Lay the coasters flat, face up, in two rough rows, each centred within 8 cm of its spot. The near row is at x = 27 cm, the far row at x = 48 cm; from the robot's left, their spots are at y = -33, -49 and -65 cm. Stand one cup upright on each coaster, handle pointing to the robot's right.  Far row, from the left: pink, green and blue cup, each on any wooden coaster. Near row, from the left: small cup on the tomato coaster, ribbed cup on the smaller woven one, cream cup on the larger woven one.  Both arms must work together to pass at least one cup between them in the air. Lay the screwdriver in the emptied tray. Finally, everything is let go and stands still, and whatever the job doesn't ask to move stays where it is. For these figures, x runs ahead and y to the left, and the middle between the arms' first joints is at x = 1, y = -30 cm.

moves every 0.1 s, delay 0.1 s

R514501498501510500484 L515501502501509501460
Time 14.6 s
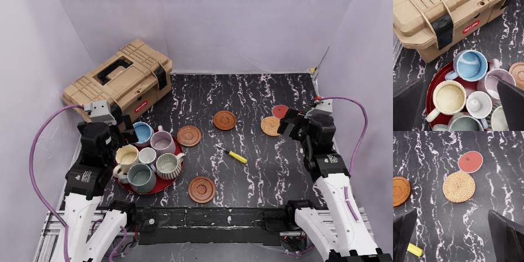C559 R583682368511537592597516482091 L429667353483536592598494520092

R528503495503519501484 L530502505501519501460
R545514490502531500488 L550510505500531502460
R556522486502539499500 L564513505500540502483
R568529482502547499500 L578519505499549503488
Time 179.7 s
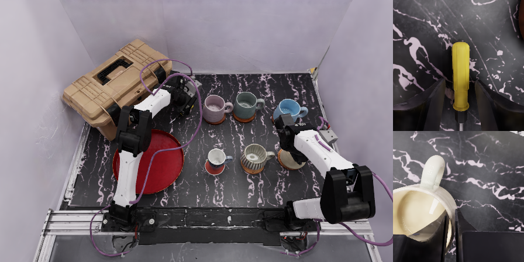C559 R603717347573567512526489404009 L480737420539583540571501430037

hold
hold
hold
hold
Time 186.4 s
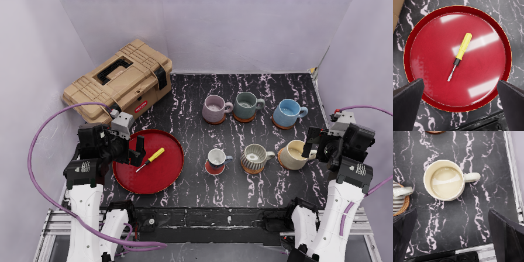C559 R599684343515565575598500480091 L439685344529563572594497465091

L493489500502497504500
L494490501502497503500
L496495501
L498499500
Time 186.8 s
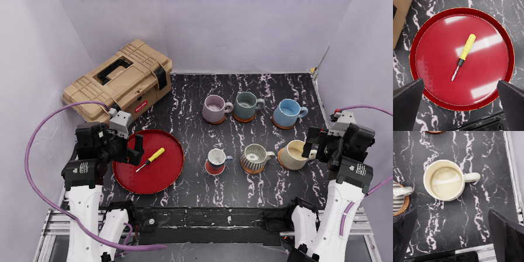C559 R599684343515565575598499480091 L438682344526562574594500467091

hold
hold
hold
hold
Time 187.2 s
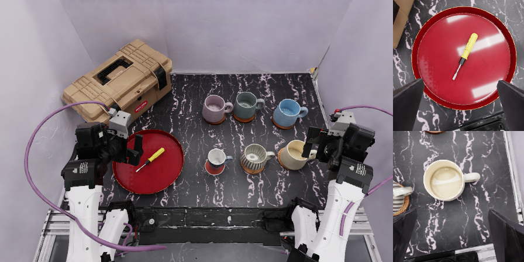C559 R599684343515565575598499480091 L438682344524563574595501468091

hold
hold
hold
hold
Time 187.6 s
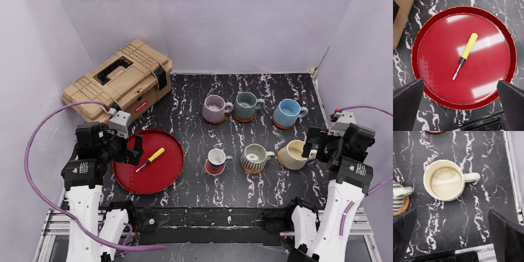C559 R599684343515565575598499480091 L437682344524563574595500468091

hold
hold
hold
hold
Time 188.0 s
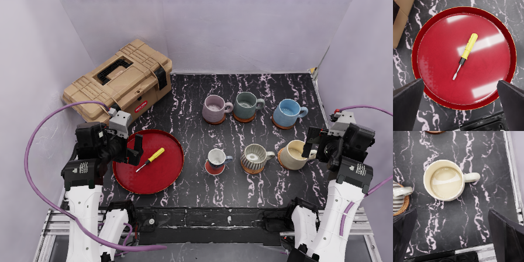C559 R599684343515565575598499480091 L437682344524563574595501468091

hold
hold
hold
hold
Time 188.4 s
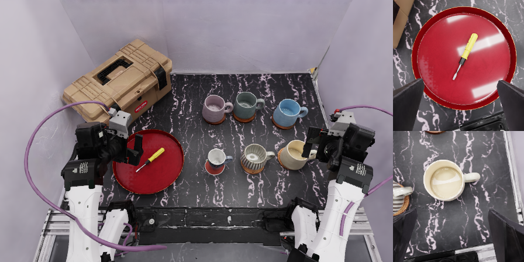C559 R599684343515565575598499480091 L437682344524563574595501468091

done
